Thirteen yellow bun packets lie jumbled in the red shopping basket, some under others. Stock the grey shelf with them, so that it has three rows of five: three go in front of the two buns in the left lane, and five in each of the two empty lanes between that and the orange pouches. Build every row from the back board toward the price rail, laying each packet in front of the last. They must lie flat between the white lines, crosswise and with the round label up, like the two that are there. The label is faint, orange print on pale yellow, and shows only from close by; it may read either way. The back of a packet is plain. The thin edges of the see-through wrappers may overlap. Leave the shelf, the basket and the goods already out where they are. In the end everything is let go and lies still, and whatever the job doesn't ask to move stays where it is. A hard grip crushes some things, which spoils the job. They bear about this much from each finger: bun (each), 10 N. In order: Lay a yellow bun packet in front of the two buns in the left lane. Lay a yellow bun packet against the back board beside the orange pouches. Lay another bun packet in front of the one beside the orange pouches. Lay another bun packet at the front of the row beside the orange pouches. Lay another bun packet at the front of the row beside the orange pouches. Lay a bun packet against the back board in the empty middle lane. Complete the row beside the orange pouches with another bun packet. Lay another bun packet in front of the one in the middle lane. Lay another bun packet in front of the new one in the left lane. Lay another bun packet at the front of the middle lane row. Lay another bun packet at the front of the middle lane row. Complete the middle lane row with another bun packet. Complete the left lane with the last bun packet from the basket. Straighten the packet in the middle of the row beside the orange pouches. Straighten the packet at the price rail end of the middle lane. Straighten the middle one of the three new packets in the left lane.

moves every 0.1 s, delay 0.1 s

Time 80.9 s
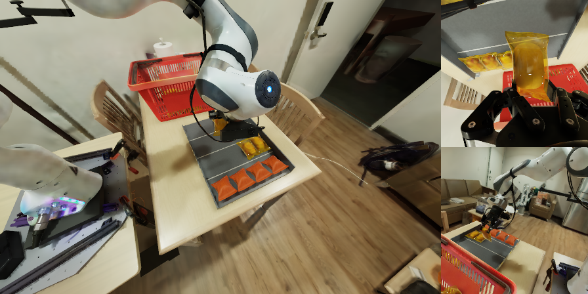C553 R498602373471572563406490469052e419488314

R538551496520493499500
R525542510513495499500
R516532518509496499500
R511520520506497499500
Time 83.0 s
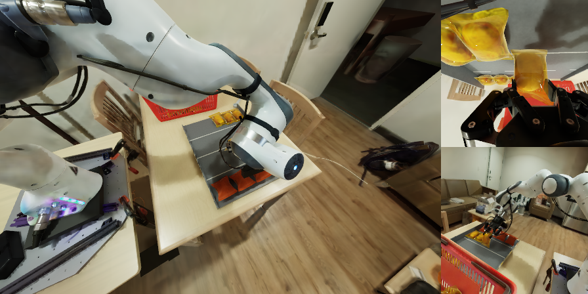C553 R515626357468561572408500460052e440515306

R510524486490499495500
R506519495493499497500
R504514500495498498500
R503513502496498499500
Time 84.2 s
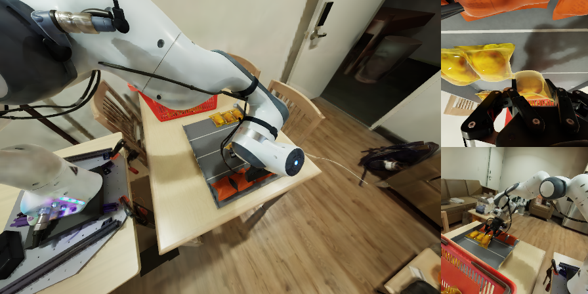C553 R518634353470570565409501458052e441518309

R500495496
R500495496
R500495497
R500495497
R499495499
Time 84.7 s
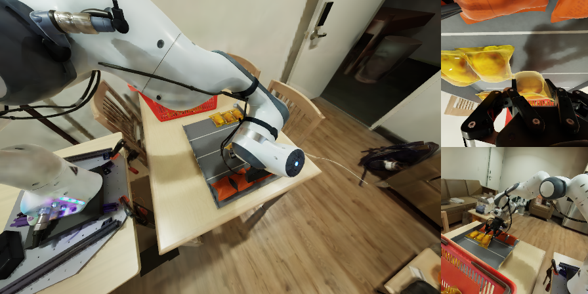C553 R518634353471570565409500458052e441518309

R499495500
R498495502
R498495503
R498495503
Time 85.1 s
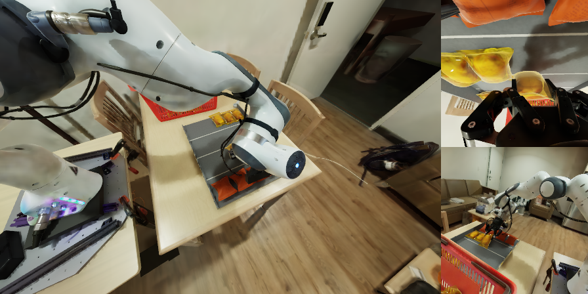C553 R518634352471570565409500459052e441518309

R498496502
R499498502
R498499501
hold
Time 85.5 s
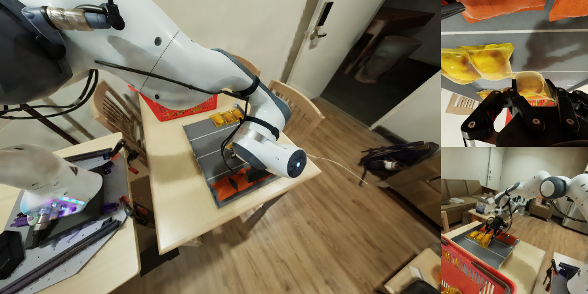C553 R518633352471570565409500459052e441517309

hold
hold
hold
hold
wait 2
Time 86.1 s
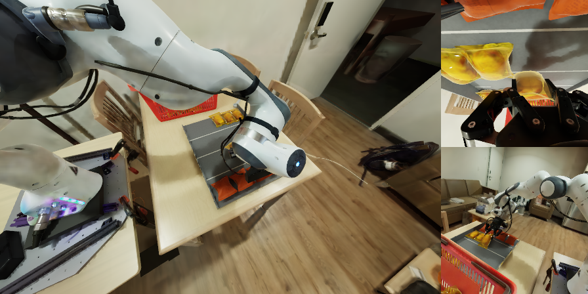C553 R518633353470570565409500459052e441517309

hold
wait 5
R501493500
R501484500
R503485497
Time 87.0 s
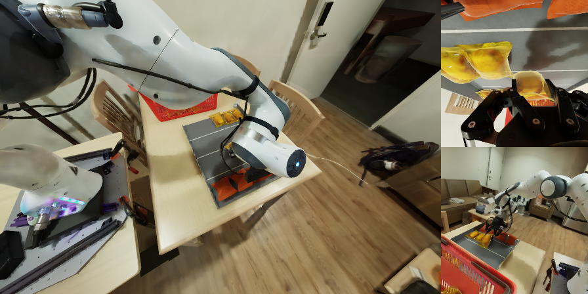C553 R518632352470570565409500459052e440516308

R503488494
R502499493
R501509493
R500510496501500502510
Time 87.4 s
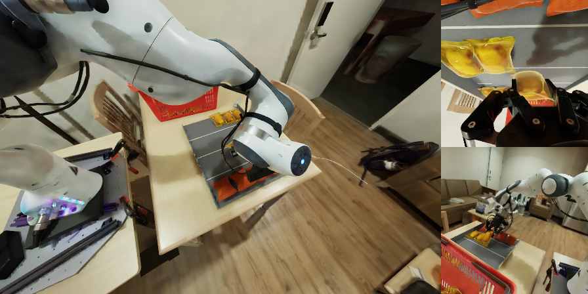C553 R519629351472570565409501459052e440515308

R500509498501499502510
R501507500501499501507
R501506501
R502506501
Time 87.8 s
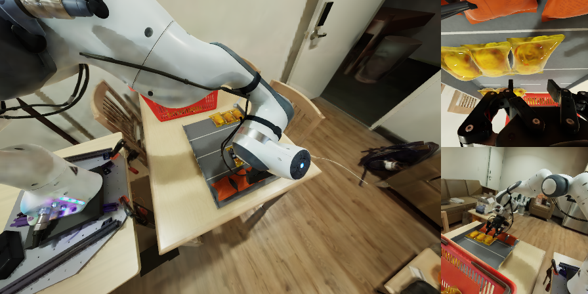C553 R519630350471570565409500460062e440515307

R502506501
R502506501
R503504501
R504503501
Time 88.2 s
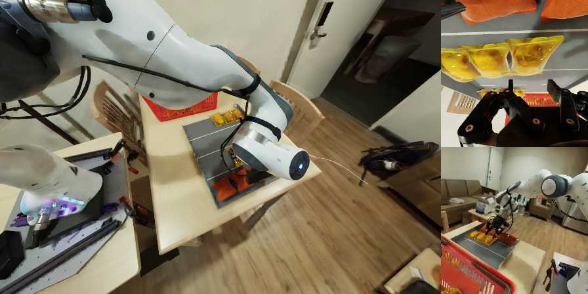C553 R518631350471570565409500459062e440516307

R504501500
R503499500
R502498499
R502491496
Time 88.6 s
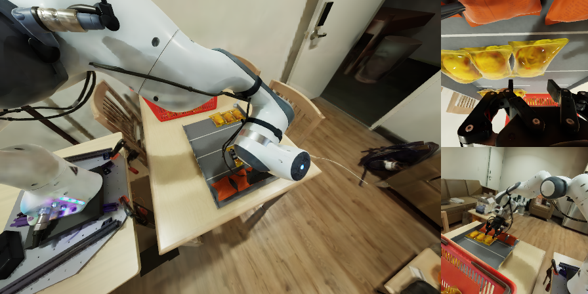C553 R519632350470569566409500459062e441517307

R503484493
R504469487
R505456482
R492445500494500498500
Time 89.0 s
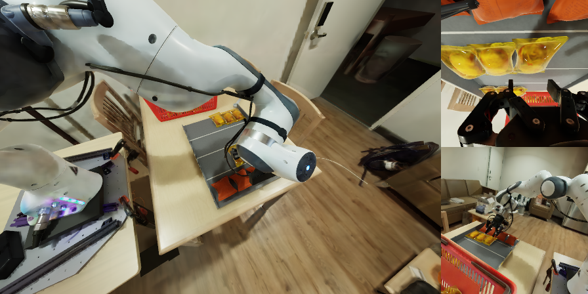C553 R521629349470569566409501458062e441517306

R479439520490500497500
R462442546486500495525
R449448563483500494525
R440454569482501492521
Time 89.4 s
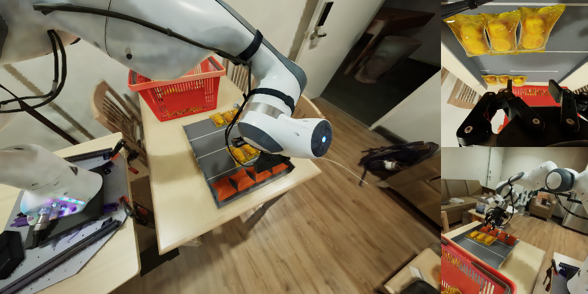C553 R521614352471572563410502456066e436508307

R436458567482501492512
R436459561482502492500
R438460556483502492500
R441460554484502491500
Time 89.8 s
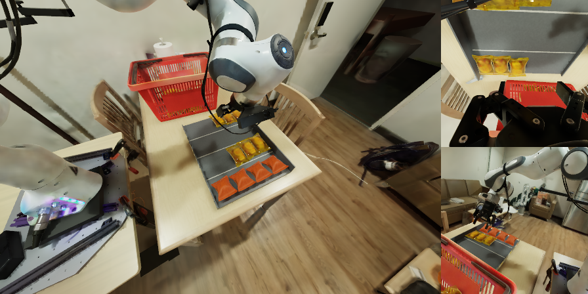C553 R507600379476584548412501453087e420491320

R443460554484502491500
R444460556484502491500
R446460557485502491500
R447462558485502490500
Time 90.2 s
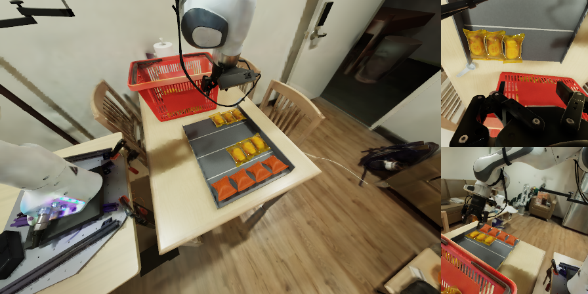C553 R492588399481593532413500451087e406483325

R448464559486502490500
R447469560486502490500
R446473562486502491500
R442483560485501492500
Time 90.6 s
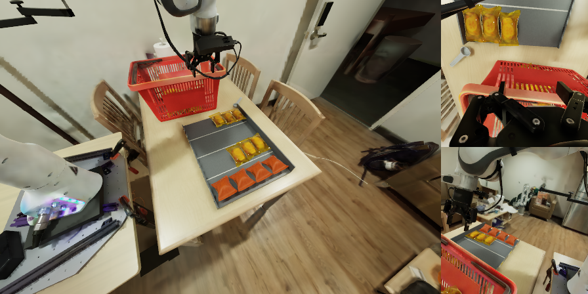C553 R476578418490598518413500450087e397480330

R440491559485501492500
R445514557484501492500
R450534557484501492500
R463558551483500492500
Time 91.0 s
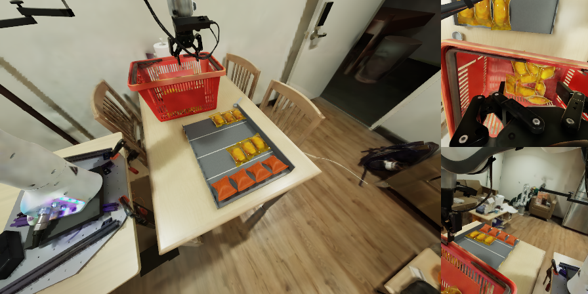C553 R460575434497600504414499449087e392481336

R474573547483500492500
R485581541484500492500
R491582538485500493500
R495572533488501493500
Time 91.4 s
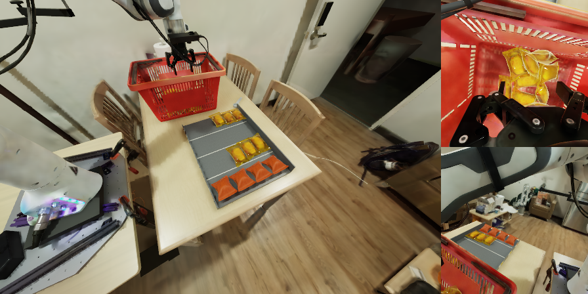C553 R447596447505599485415496447087e393495354

R496561531490501494500
R499536523494501495500
R501516517497501496500
R502501511499501496500
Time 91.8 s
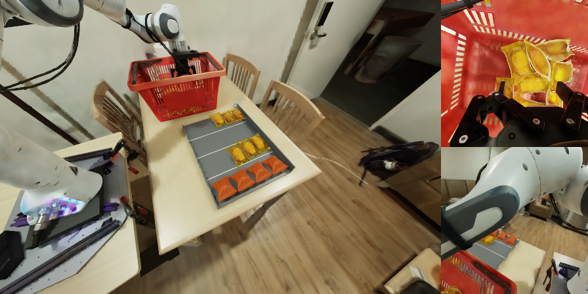C553 R445616454508596475415493448087e395512365

R502493507499501497500
R500492504500501497500
R498494504
R497498502
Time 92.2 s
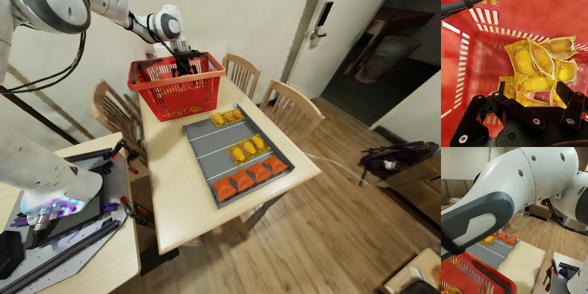C553 R447615456509596474415494448087e395515367

R497500501
hold
hold
R501501498
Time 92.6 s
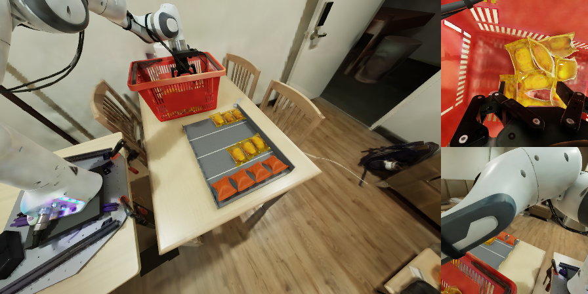C553 R446615457511596474415496448087e394515367

R501501498
R500501498
R499501498
R499501499
hold
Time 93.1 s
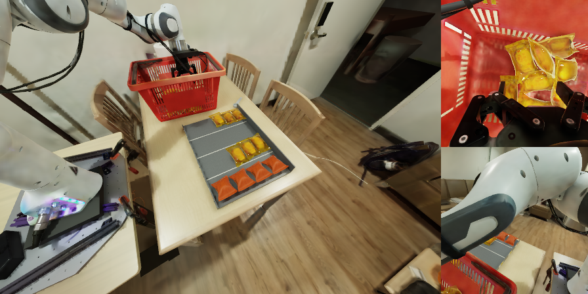C553 R446615456511596474414496448087e394515367

hold
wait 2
R499499504503499501481
R499499507505499501481
R498498514511499502485
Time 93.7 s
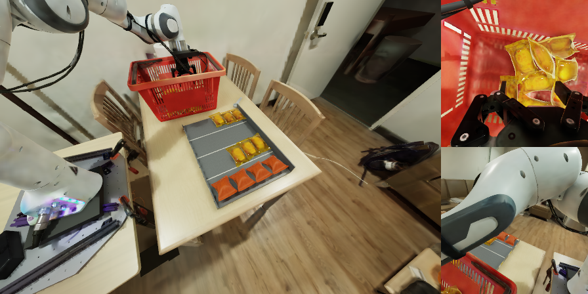C553 R446615456511596474414496448083e394515367

R497497518515499503495
R494495523520498505500
R492493526523498507500
R490492524523498507500
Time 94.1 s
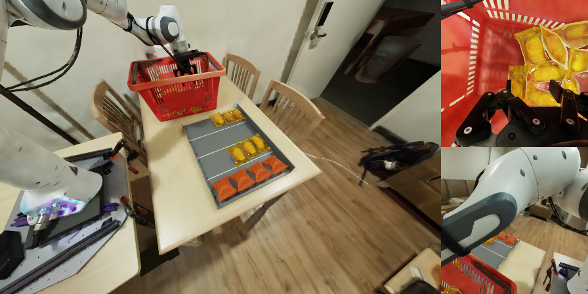C553 R448616464512599489415504447068e395512366

R490492521522497507500
R490493511515498506500
R491494503508498505500
R492494499504498504500
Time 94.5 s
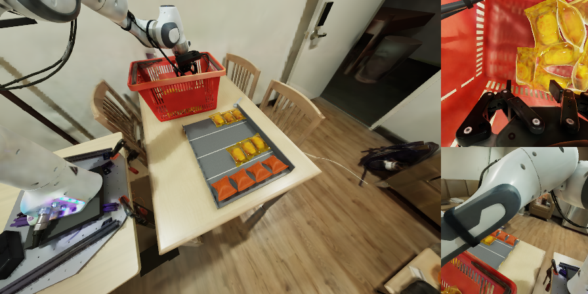C553 R447615471508599508415511448068e397508362

R492494499503498503500
R493494500502498503500
R494495500502498503500
R496496499
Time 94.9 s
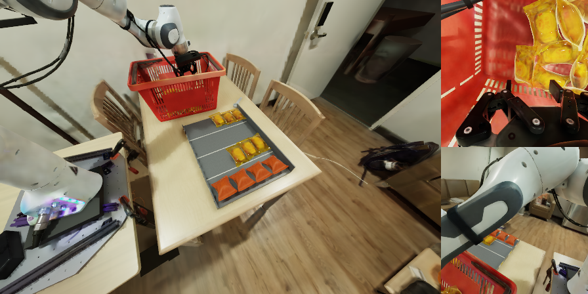C553 R446615471506599510415511448068e397506361

R498497499
hold
hold
hold
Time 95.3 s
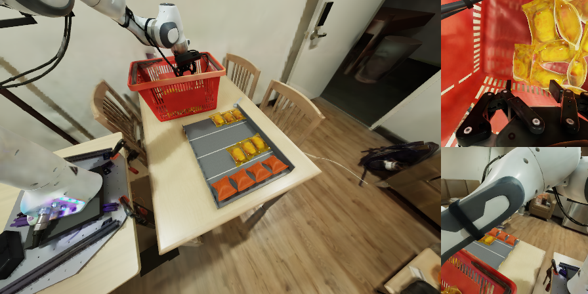C553 R445614470505599511416510447068e397505360

hold
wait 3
R502508502500500500506
R503516503501500500506
R506533505503500501495
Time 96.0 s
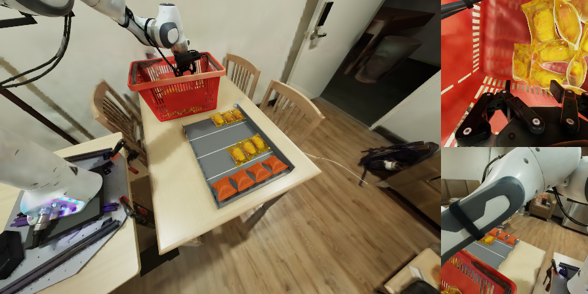C553 R445614470504599512416510447072e397506360

R509549507504499501491
R511561509504499502494
R511567511504499502500
R509558513503500502500
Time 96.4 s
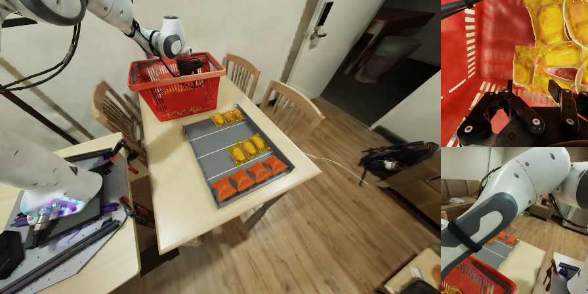C553 R446625470503599515416511447065e400510362

R507547516503500501500
R506534517
R505526517
R505522516
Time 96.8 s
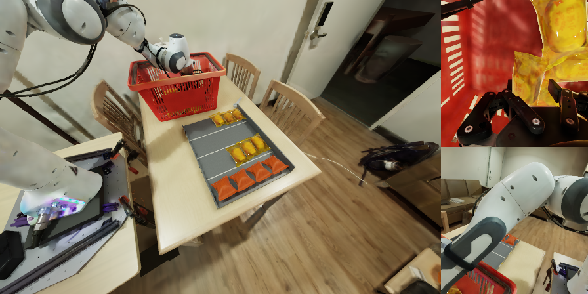C553 R447639471502599516416511447065e403518365

R505522515
R504518513
R503515510
R503513509
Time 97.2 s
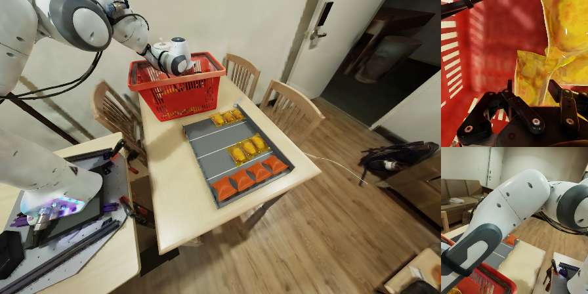C553 R448642473502599517416511447065e403522366

R502511508
R502510507
R501510507
R501509506
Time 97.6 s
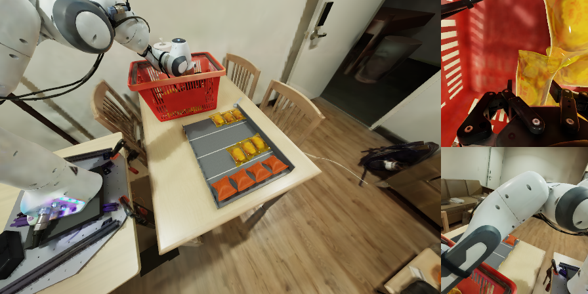C553 R448643473502598517416511447065e403523366

R501507504
R501503502
hold
R500497500
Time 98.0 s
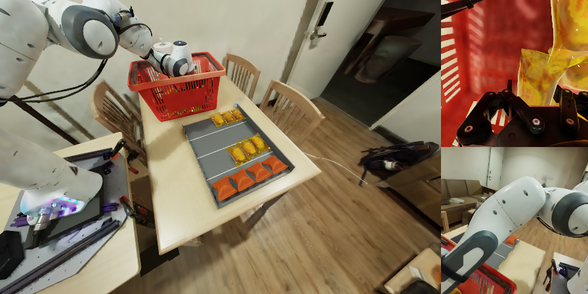C553 R449646475502598518416511447065e404527367

R500496499
R500496499
R500497498
R500497498
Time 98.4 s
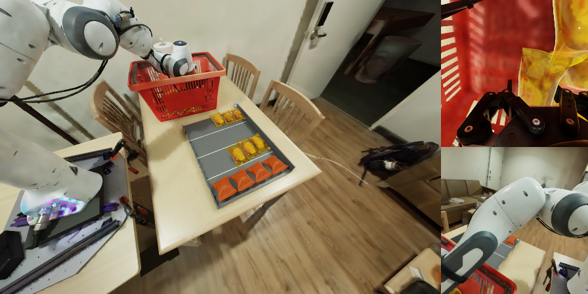C553 R449646475502598518416512447065e404527367

R500498497
R500498497
R500498497
R500498498
R498498498500500500483
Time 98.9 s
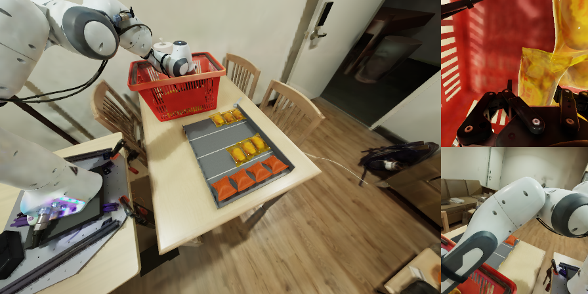C553 R449646475502598518416511447065e404527368

R496499498500500500483
R496499498500500500487
R496499497
R497492495
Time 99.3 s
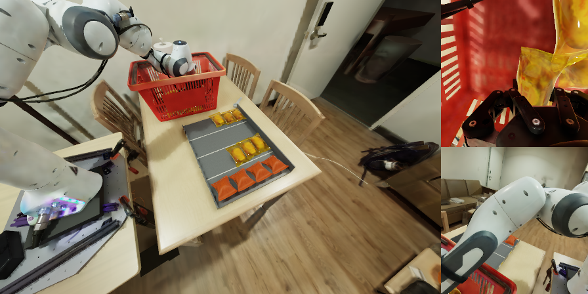C553 R448645476502598518416511447049e404527367

R497485494
R498467490
R498452485
R500433477
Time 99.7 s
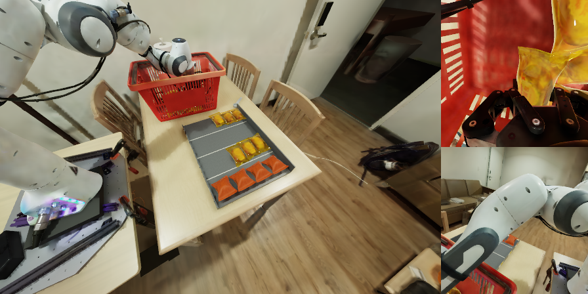C553 R448641476502598518416512447049e403524366

R502420470499502500500
R503412464
R502409460499502500500
R500410458
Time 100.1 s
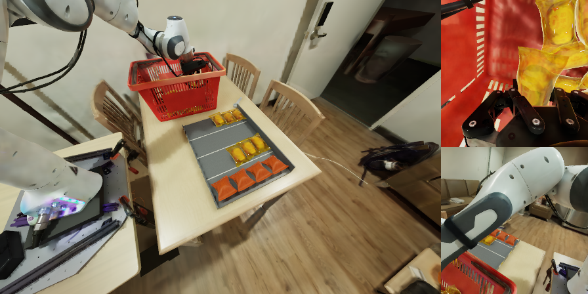C553 R451619472504598518416513447049e401509360

R499411458500502500500
R496440468
R493467477
R492492486
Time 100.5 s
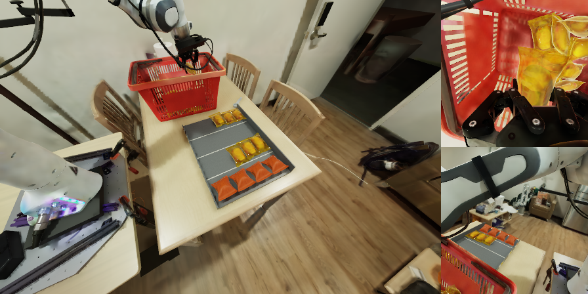C553 R453595464506598518415514449049e398494351

R492506493
R494508496
R496505499
R498501501
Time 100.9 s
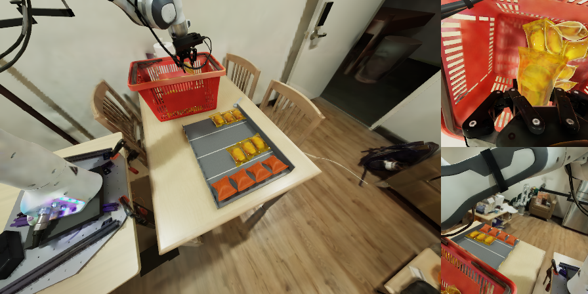C553 R451593460505599516415512449049e396491348

R500499502
R501498502
R500498501
R500498500
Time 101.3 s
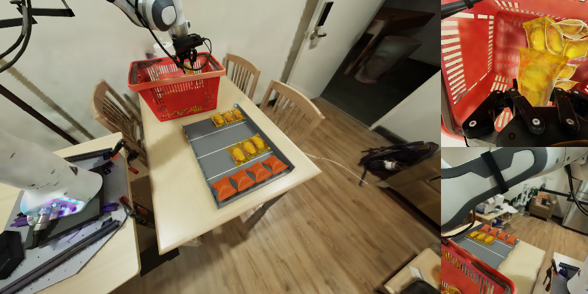C553 R451593461504598518415513449049e397491348

hold
hold
hold
hold
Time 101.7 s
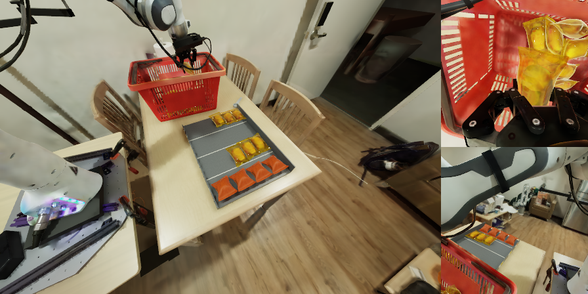C553 R451593461504598518415513449049e396490347

hold
R499492500500503500500
R497484499499507501500
R494466498499515502500
R491451495498522504500
R487432493497531505500
R485419492496536506500
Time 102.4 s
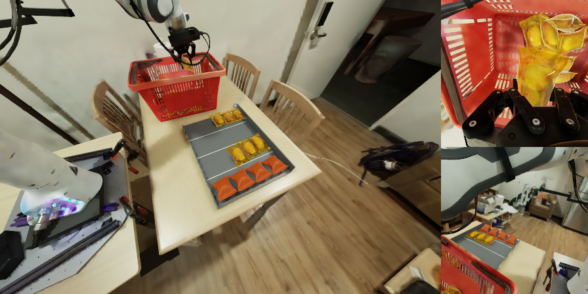C553 R450584460504598518409511460049e394488345

R490418485496540506500
R494423478496542505500
R505439465496544505500
R513453455495545505500
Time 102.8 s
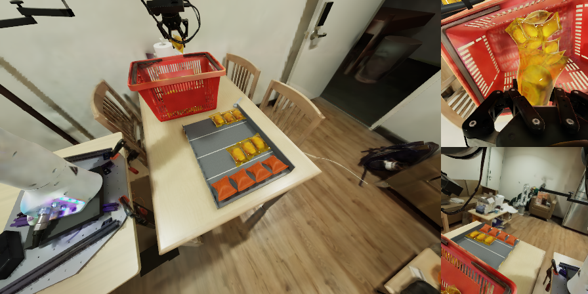C553 R447560456504599515400505496049e389481339

R523470441495545505500
R529482430496545505500
R533493420496545504500
R534498413496545504500
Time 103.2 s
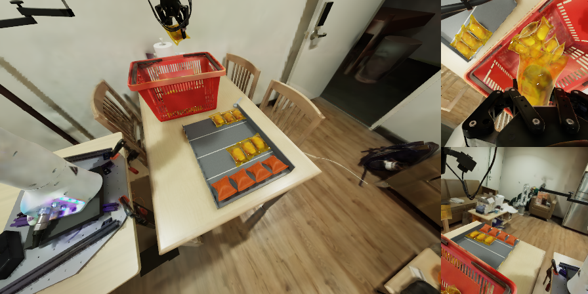C553 R453550443505599511405501532049e386477332

R533500410496545504500
R532502410497545503500
R530509414497544502500
R529516417496544501500
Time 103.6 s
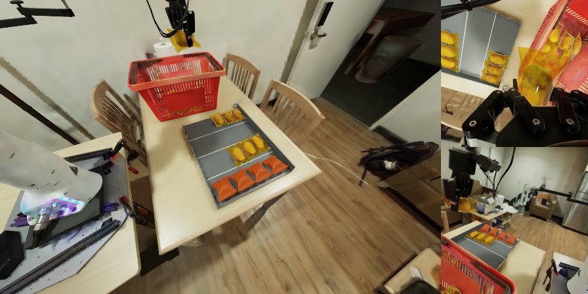C553 R466550415504600506431499573049e384472320

R528529424496544500500
R529539430496544499500
R529552436496544498500
R528561440495544497500
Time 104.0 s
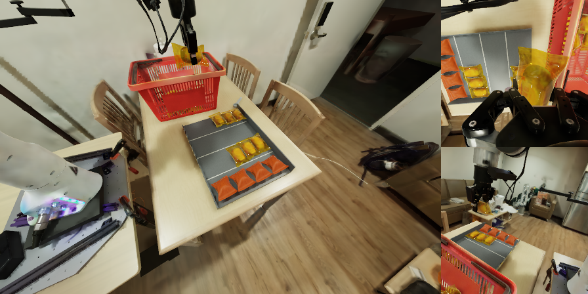C553 R475558392503600503468498595049e382470313

R528567442495544496500
R528569444495544496500
R530571446495544496500
R532572446495543496500
